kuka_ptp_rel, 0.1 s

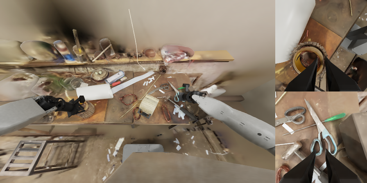R joints -16 -60 43 110 -98 -32 -52, 526 -308 61, 50 -3 -87, -6 -100 0, 27. L joints 31 97 -66 -113 42 25 33, 385 464 125, 19 -29 -94, -84 -54 -1, 22. Torso joints -240. Base. Camera 160 62 726, 54 1 -84, 0 -100 -1

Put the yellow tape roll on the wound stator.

R: GRIP(26.3)
L: PTP_REL {A1 0.00, A2 0.00, A3 0.00, A4 0.00, A5 -0.07, A6 0.00, A7 0.00}
L: GRIP(23.9)
